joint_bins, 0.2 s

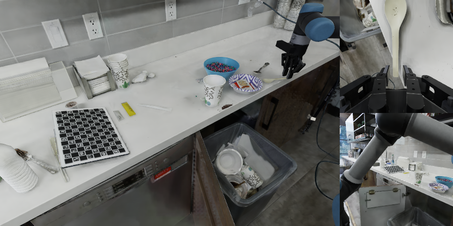R joints -224 -51 73 -111 -90 -114, 621 -406 28, 0 0 -100, 94 -33 0, 25. Camera 179 514 524, 67 -38 -64, -52 -85 -5

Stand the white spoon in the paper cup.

128 128 128 128 128 128 74
